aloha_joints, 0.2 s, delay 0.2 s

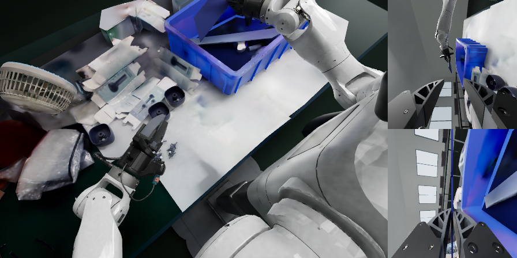R joints 91 50 -83 -106 125 3 -34, 571 -337 320, 96 9 -25, -24 -13 -96, 2. L joints 117 -25 -87 -111 54 -43 27, 333 133 289, 37 -93 -1, 0 1 -100, 50. Camera 108 203 746, 31 -25 -92, -63 -78 0
[2.042, -0.429, -1.514, -1.945, 0.938, -0.754, 0.471, 0.56, 1.595, 0.879, -1.451, -1.852, 2.176, 0.052, -0.585, 0.02]

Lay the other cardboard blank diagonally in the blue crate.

[2.042, -0.429, -1.514, -1.945, 0.938, -0.754, 0.471, 0.56, 1.740, 1.043, -1.477, -1.614, 1.904, -0.186, -0.670, 0.00]
